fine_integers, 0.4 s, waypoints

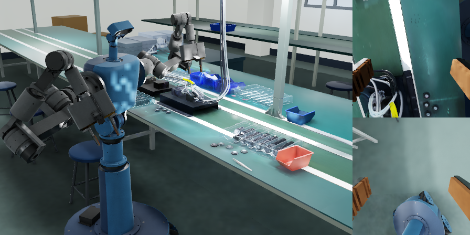R 318 -485 303, 49 3 -87, -54 -77 -33, 68. L 251 488 318, 20 -9 -98, -63 -78 -6, 68. Base. Camera 1031 -1491 815, -39 86 -34, 91 41 0
31811,-48522,30262,-26965,9586,-6974,6800,25077,48799,31832,29264,-10405,3456,6800,0,0,0

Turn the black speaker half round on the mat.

31807,-48505,30289,-26963,9581,-6979,6800,25077,48806,31836,29263,-10402,3453,6800,865,-1799,-157
